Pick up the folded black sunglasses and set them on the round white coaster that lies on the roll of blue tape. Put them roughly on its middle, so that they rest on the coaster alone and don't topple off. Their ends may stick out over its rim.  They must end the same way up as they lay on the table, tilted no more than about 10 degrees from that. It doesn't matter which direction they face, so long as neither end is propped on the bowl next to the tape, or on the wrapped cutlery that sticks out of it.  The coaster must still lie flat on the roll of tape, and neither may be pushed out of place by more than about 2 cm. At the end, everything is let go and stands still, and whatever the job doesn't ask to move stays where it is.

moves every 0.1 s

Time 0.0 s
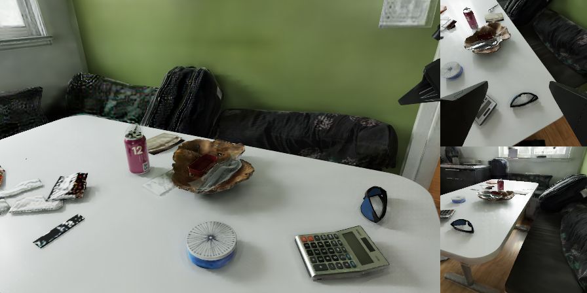C525 R594539376454567558578499563086

R501506501499503501490
R501512503497506502490
R503526506494513505489
R505538509492518507495
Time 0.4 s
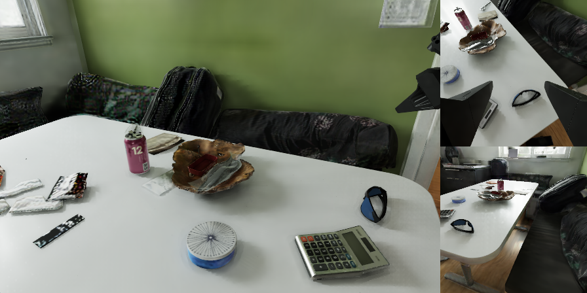C525 R595546377458569559585506553066

R506551511490524508485
R506555512489527509500
R505558512489528510484
R504559512488528511500
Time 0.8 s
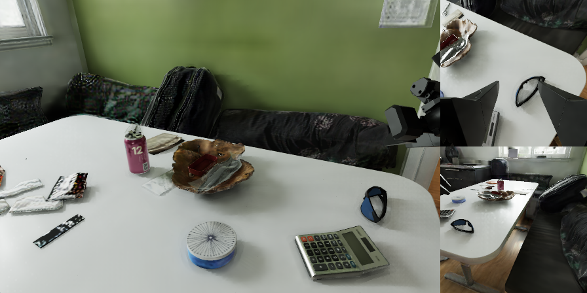C525 R597568381473574562596522516047

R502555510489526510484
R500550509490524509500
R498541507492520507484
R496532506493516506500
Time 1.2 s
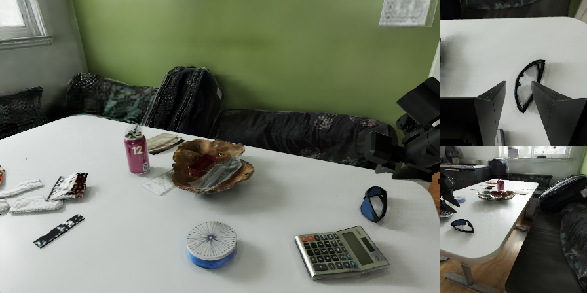C525 R597587384485580559593531482028

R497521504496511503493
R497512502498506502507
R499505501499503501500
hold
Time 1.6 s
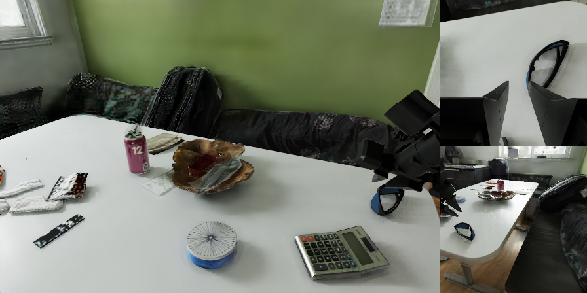C525 R597592384488581557591532473027

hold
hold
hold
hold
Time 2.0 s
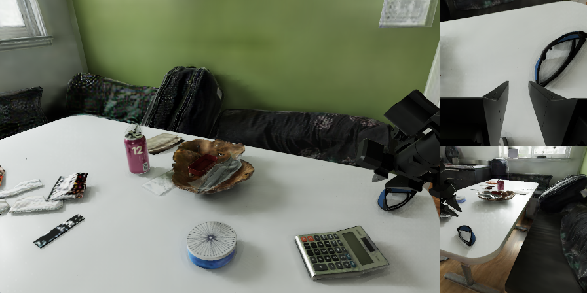C525 R597592384488581557591532473027

hold
R503501502500503500500
R507502504500506500500
R514504508499511501500
R520506511498515501500
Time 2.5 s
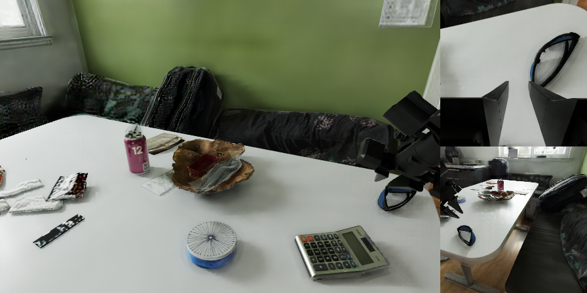C525 R600593387494582558587532463027

R521509512498517501500
R520511513499518501500
R514515511499511500500
R508518510500504500500
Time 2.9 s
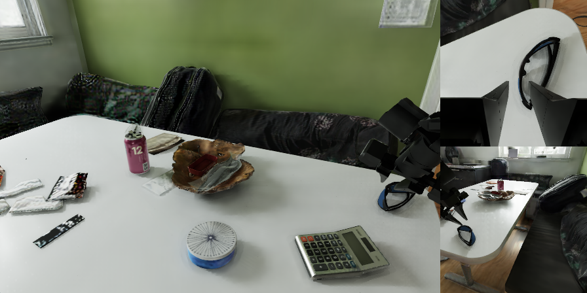C525 R607598391505582556578532446027

R502517506
R498515504
R497510502
R498506501
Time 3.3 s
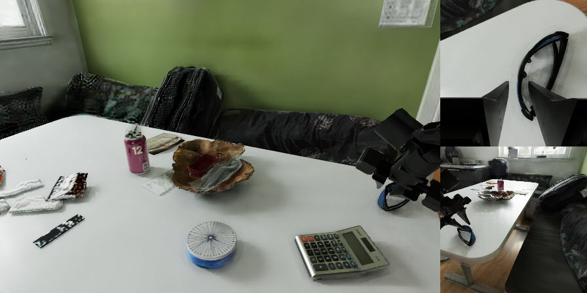C525 R607603393505582557579532447027

R499502501500500500473
R500501500500500500473
R500500500500500500487
hold
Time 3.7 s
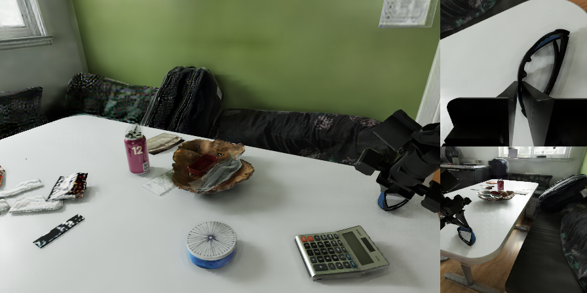C525 R607604393505582557579532447004

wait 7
R498494499
R495488498
R483479493500494500496
R471472489500488500496
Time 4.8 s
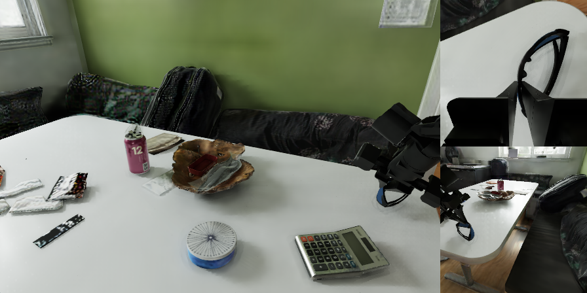C525 R602598391502582557581532451004

R457471483501481500497
R448474479501477501497
R444479477500476501496
R443482476500476500496
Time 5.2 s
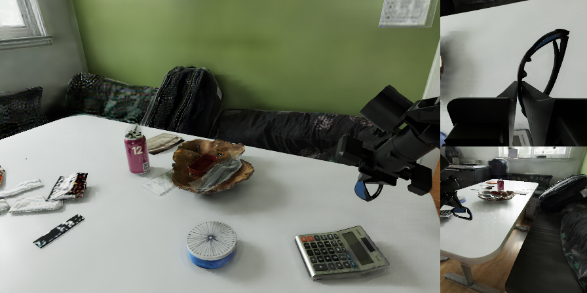C525 R582589383484582555592533478004

R442485476501476500497
R442488476501476500497
R442490475500476501497
R442491475500476500497
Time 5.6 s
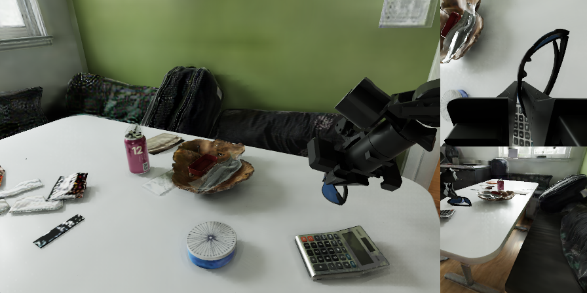C525 R559584373466582546594534509004

R441493475500475500497
R441494475501475500496
R441495475501476501496
R441496475501476501496
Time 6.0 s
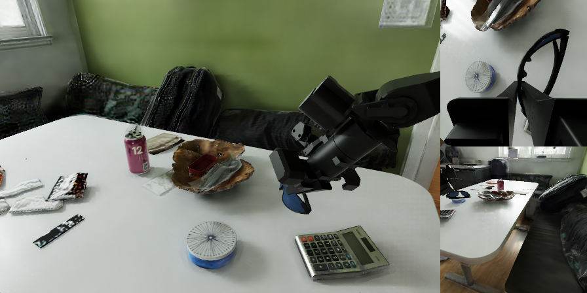C525 R535583363452582532585534540004

R441499474500476500497
R441501474500476500496
R446502476501477501496
R449503478501478501497
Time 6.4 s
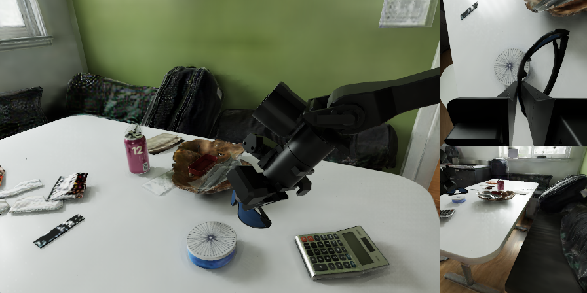C525 R513585352444581515568535565004

R459505482500483500497
R468506486500486500497
R479504491500491500497
R487503494500495500497
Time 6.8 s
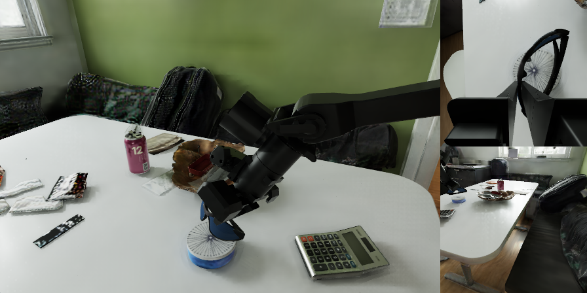C525 R501587347442582504556536575004

R494502497
R498501499
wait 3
R499501500
R498503500
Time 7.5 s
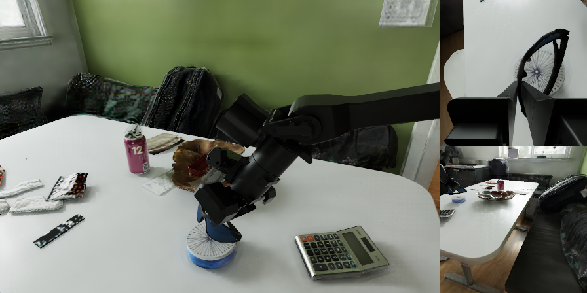C525 R500588347442582504555536576004

R498504501
R498503501
R498503500
R498504500
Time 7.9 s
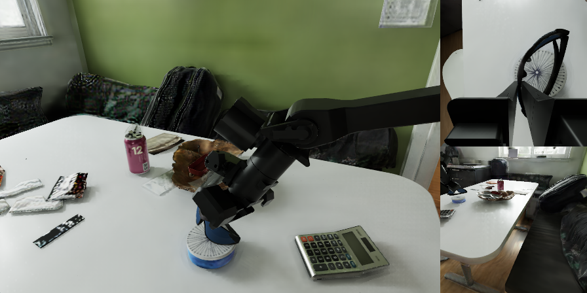C525 R500590347442582503555536576004

R497504500
R498504501
R498504500
R499503500
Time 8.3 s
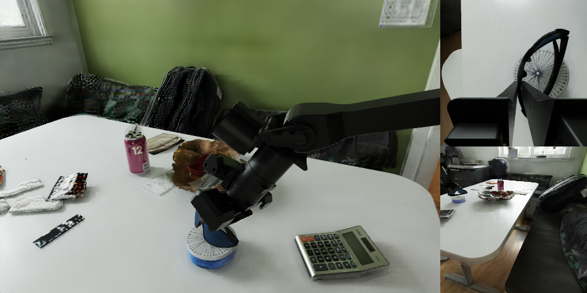C525 R499591347442582503555536576004

R500503501
R500505500
R500506501
R499504501
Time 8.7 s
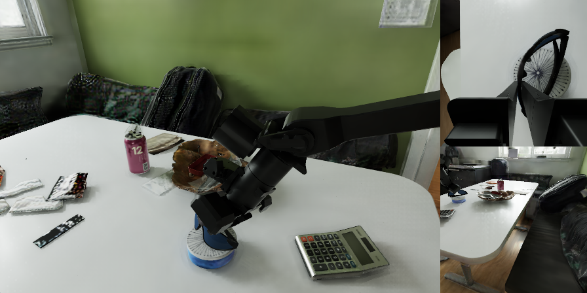C525 R499593347442582503555536576004

R500502501
R500504500
R500505501
R500503500
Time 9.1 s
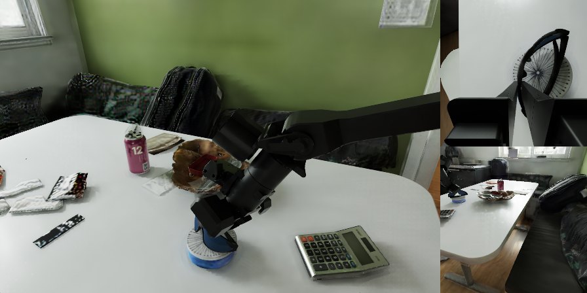C525 R499594347442582503555536576004

R500504501
R500505499
R500503500
R500504500
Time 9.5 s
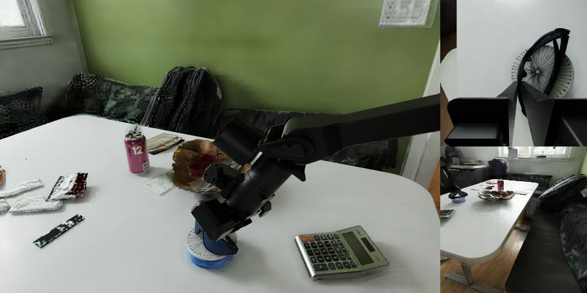C525 R499596347442582503555536576004

R500504500
R501504500
R500500500
hold
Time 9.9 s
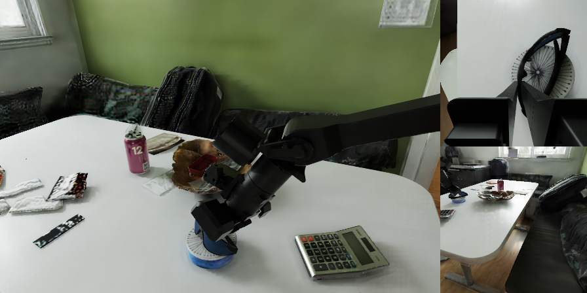C525 R499596347442581503555536576004

hold
hold
hold
R500500500500500501521
R500500500500500500521
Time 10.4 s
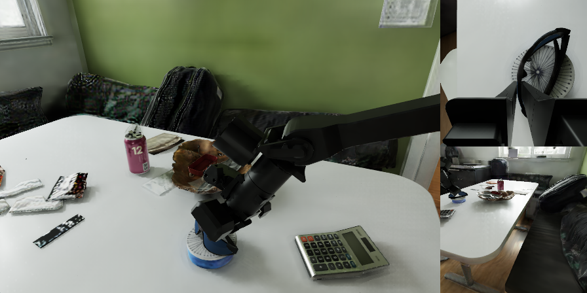C525 R499596347442581503555536576016

R500500500500500500518
hold
hold
hold
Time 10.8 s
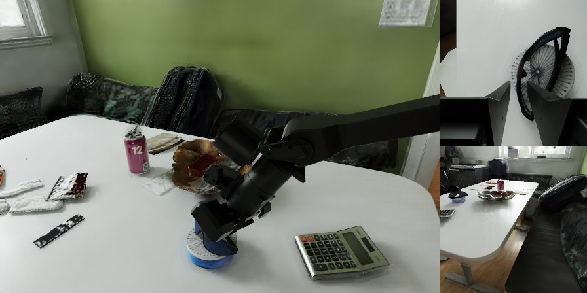C525 R499596347442581503555536576022

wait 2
R501496501
R503493502
R507484503
R511476504
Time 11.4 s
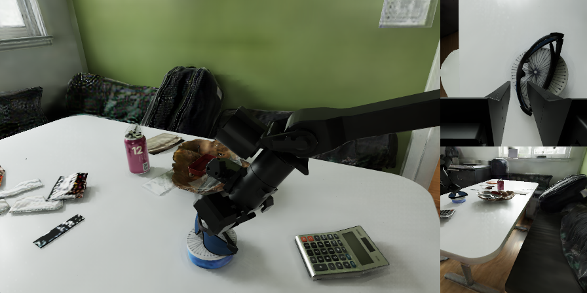C525 R500592348442581504555536575022

R518469501500500500540
R524464498500500500540
R527467496500500500540
R527472493500499500528
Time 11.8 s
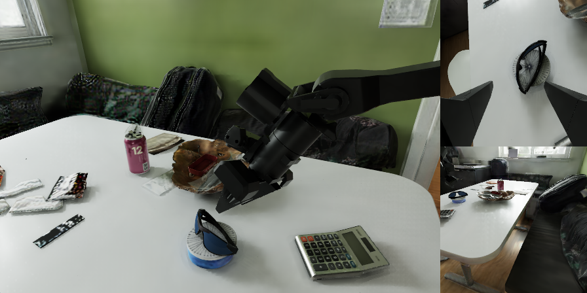C525 R509577348441581504555536575077

R519483495500499500514
R512490496
R506496497
R502499499
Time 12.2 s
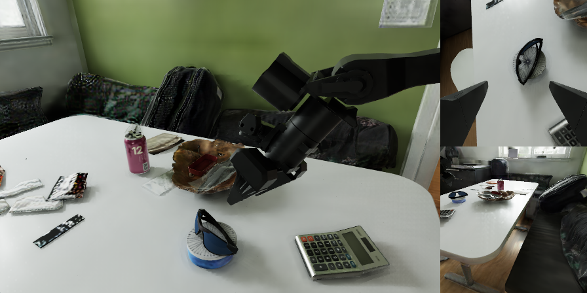C525 R513573346441581504554536576086

hold
hold
hold
hold
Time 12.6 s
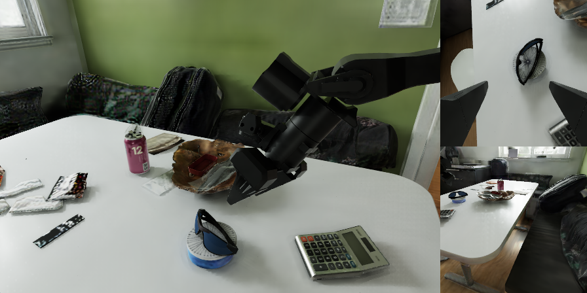C525 R513573346441581504554536576086

hold
hold
hold
hold
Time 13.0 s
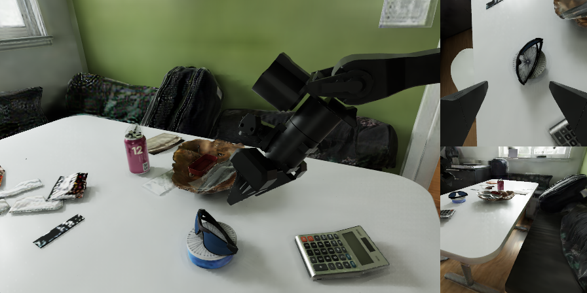C525 R513573346441581503554536576086

hold
hold
hold
hold
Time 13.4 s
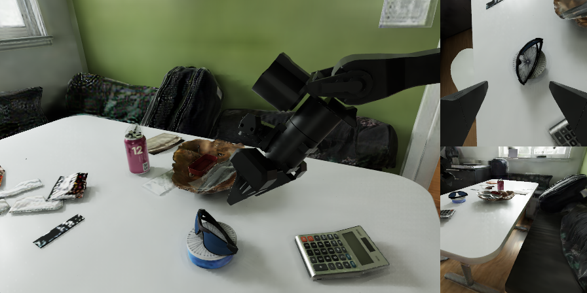C525 R513573346441581503554536576086

done
